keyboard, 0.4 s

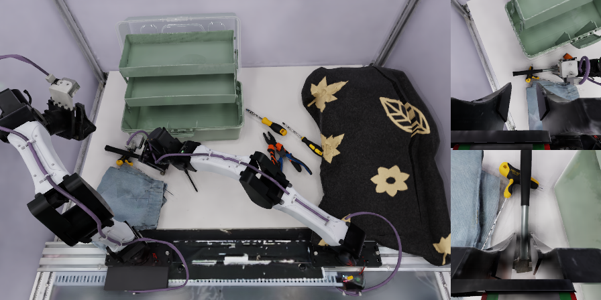R -294 927 497, -75 60 29, 26 -14 96, 27. L -434 696 499, 29 61 73, 93 -1 -37, 43. Camera 948, -3 86 50, 100 4 0

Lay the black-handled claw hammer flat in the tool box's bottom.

R> d1
